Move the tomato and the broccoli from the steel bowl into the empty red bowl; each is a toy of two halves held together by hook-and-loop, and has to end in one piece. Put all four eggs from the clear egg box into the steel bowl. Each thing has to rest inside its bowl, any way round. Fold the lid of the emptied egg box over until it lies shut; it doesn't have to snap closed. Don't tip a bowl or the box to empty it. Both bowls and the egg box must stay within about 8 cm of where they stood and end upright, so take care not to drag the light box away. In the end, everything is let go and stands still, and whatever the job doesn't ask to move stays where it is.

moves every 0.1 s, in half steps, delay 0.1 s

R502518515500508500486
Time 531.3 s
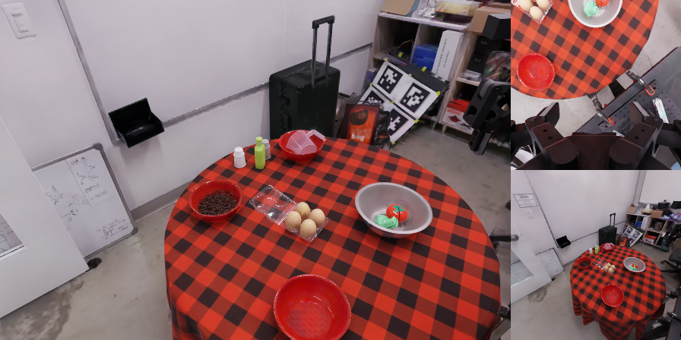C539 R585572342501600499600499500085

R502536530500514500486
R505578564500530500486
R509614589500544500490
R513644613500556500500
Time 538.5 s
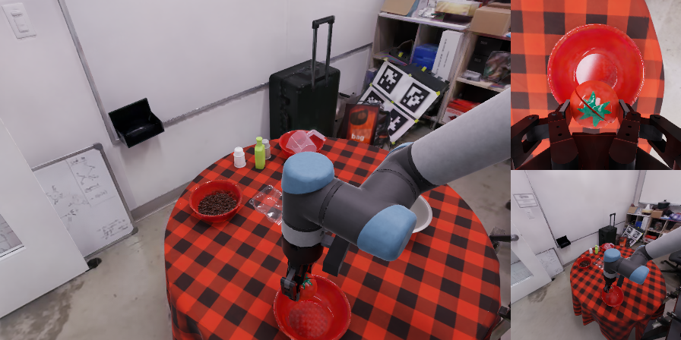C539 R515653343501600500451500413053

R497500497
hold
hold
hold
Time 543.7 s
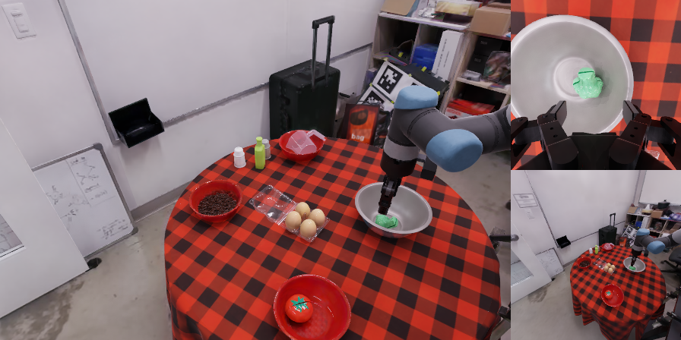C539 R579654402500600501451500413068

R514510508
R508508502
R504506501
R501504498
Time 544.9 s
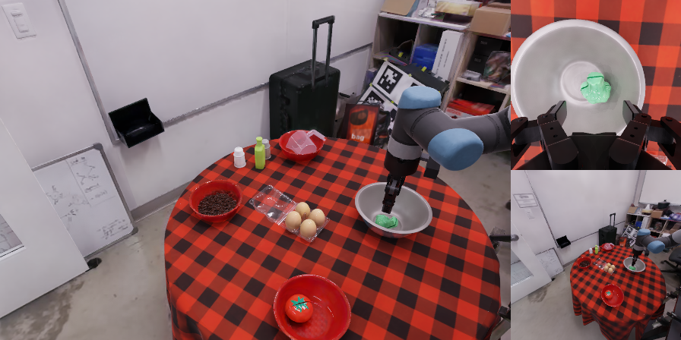C539 R581657404499600499451499413068

R500584500488500507500
R502588501488500507500
R501584502488500507500
R503574503491500504500
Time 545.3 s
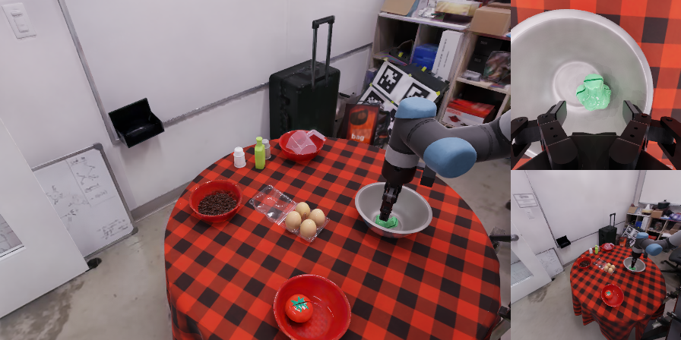C539 R580666404497600494451493413068

R505564505495500503500
R508554510
R510546515
R509532513
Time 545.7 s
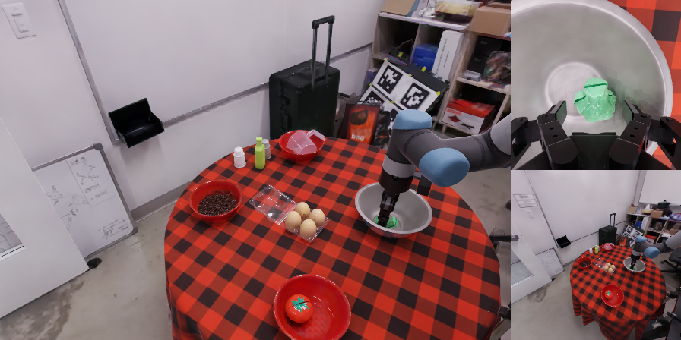C539 R581673404496600493451491413068

R508520510
R507512506
R505506504
R503502503500500500460
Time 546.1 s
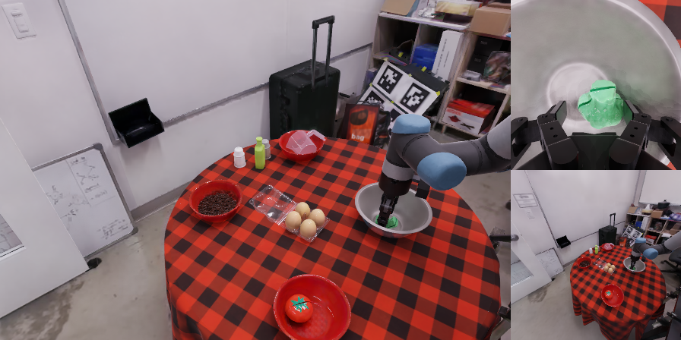C539 R581675405496600493451491413068

R502498501500500500460
R500494500500500500460
R500492500
R498468499500500500460
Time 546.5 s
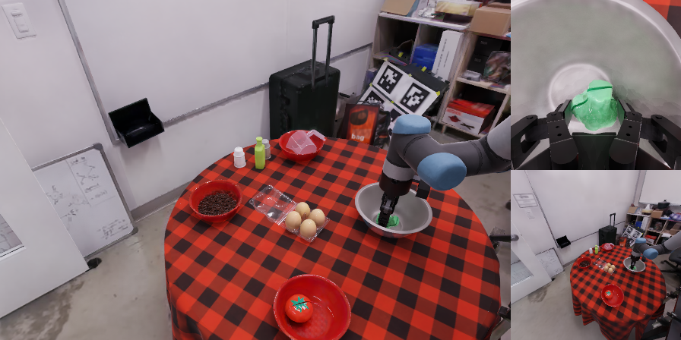C539 R582675406496600493451491413051

R499444498500500500460
R493394494500500500460
R491350487500500500460
R462342450
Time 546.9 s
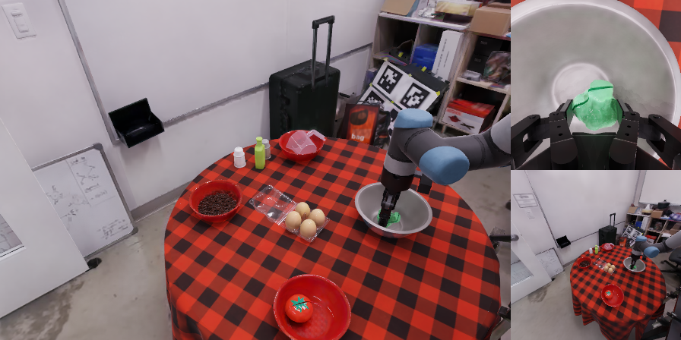C539 R582668406496600492451491413051

R432348413502500499490
R402388374
R381428343505500497490
R367460325505500495490
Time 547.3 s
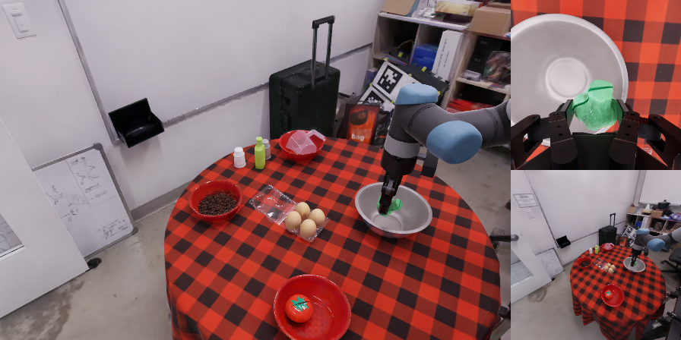C539 R573651396496600493451492413051

R362478315507500496490
R359488310507500496490
R358492308507500496490
R358496308507502496490
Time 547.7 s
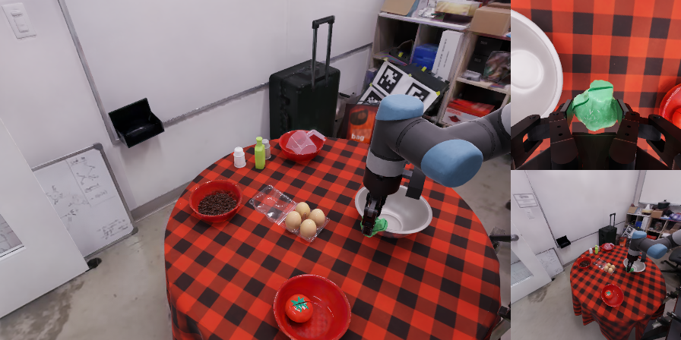C539 R556649375498600496451495413051

R358498306507502496490
R361506311507502498490
R364516314505500497490
R387526343
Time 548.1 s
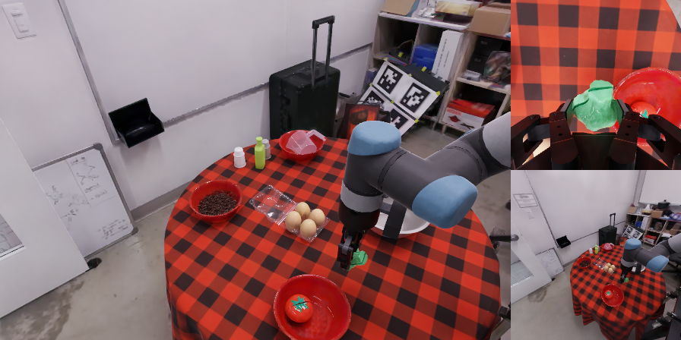C539 R539649353499600499450499413051

R409534369
R439528411
R463520444
R479510469
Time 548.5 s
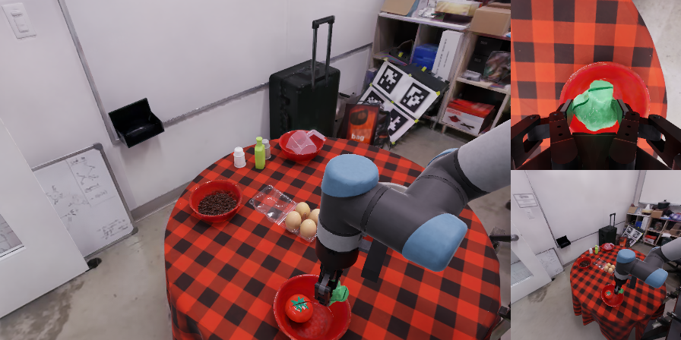C539 R529653338500600499450499413051

R490504483
R496500491
R497500495
hold
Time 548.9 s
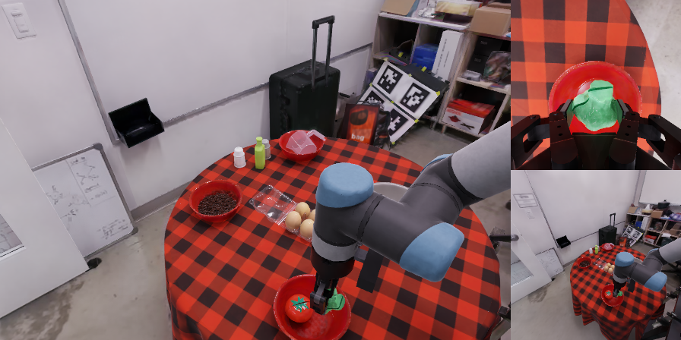C539 R527654336500600499450499413051

hold
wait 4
R502518501
R502538501
R502566501
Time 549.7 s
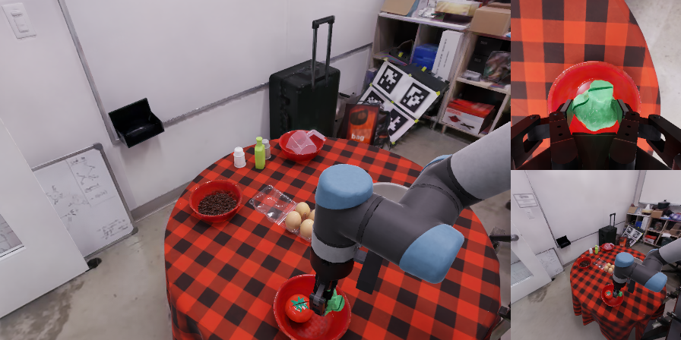C539 R527655336500600500450500413051

R504590499
R504594499
R504592499
R505580497
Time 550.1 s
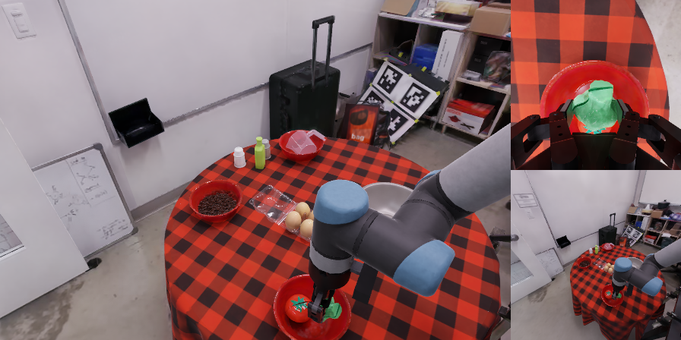C539 R527666337500600500450500413051

R505570497
R505550497
R505534497
R505520497501500498514
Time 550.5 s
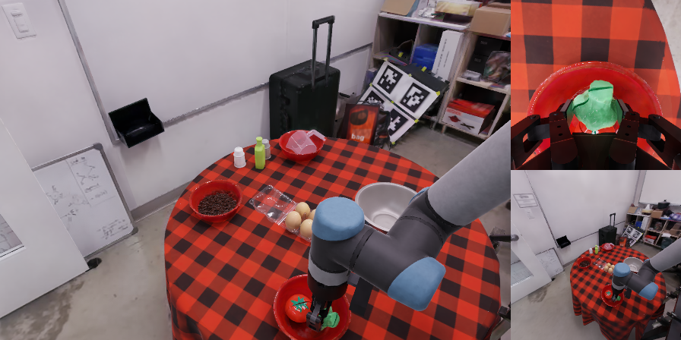C539 R527672337500600500450500413051

R505512497501500498512
R505506497500500500512
R503502497500500500512
R502498499500500500510
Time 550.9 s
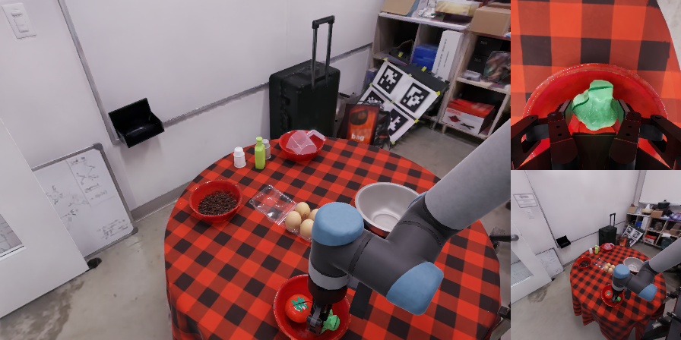C539 R527673336500600500450500413063

hold
hold
hold
R500496500
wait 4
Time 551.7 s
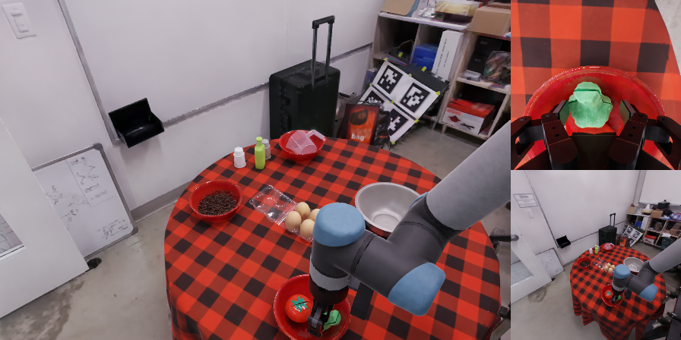C539 R528673336500600500450500413063

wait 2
R500480500
R500458500
R497412510
R497372518
R490368566500484500500
R485376610500468500500
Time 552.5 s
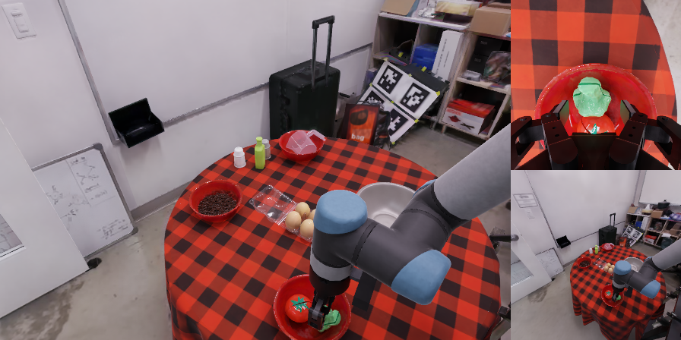C539 R528662337500600500451500413063

R479410654500454500500
R475442684500444500500
R471468704500440500500
R471484714500438500500
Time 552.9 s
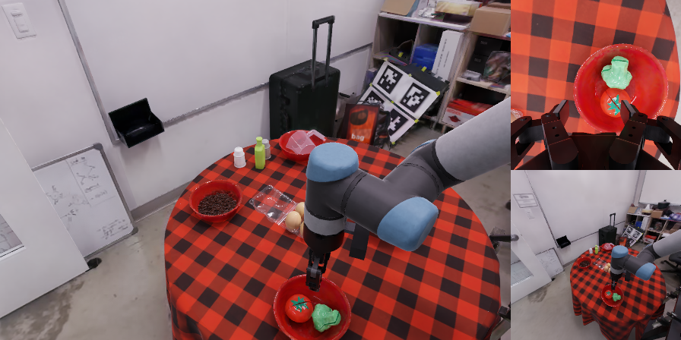C539 R524652359500600500472500404063

R472494718500438500500
R471500720500436500500
R473508714500442500500
R474516710500446500500
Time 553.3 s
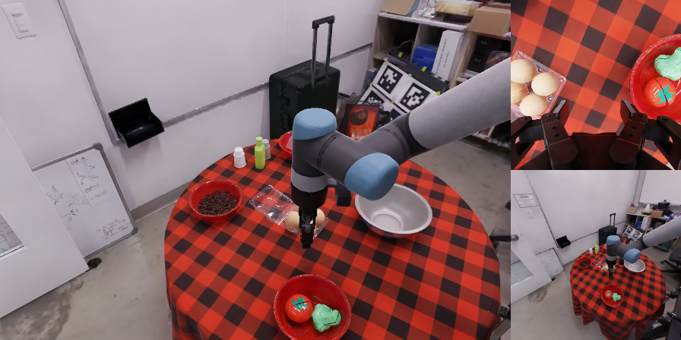C539 R521651381500600500494500400063

R479522677500462500500
R483526645500474500500
R488522598500486500500
R492518560500494500500
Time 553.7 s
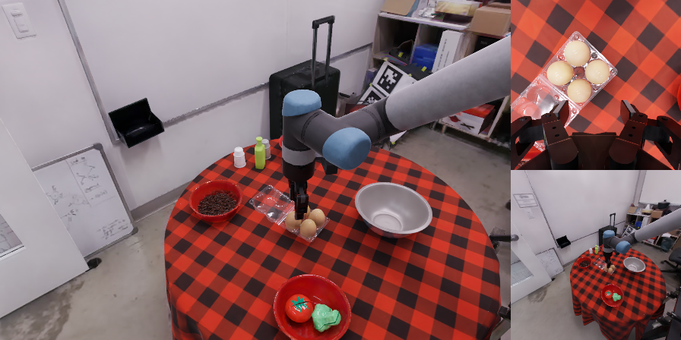C539 R519653401500600500510500400063

R495512534
R497508518
R500506508
R498506506
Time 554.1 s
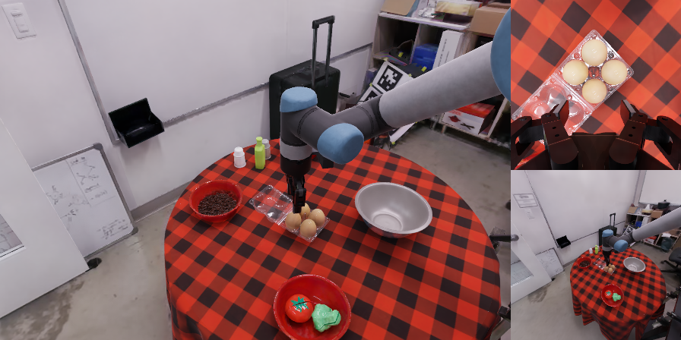C539 R518654405500600500511500401063

R499504502
hold
hold
hold
